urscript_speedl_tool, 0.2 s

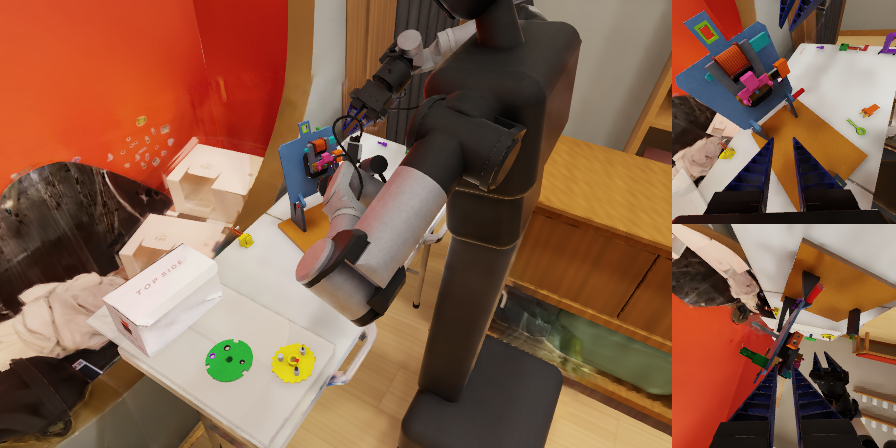R 32 694 1120, -63 56 -54, 75 28 -60, 21. L 6 745 921, -14 60 79, 97 24 -1, 29. Camera 942, 0 68 73, 100 0 0

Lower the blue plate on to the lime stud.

speedl(in_tool([0.014, -0.034, 0.022, -0.20, -0.21, 1.38]), a=5) # right
rq_move(204) # right
speedl(in_tool([-0.076, 0.017, -0.030, -0.41, -0.39, -1.62]), a=5) # left
rq_move(181) # left
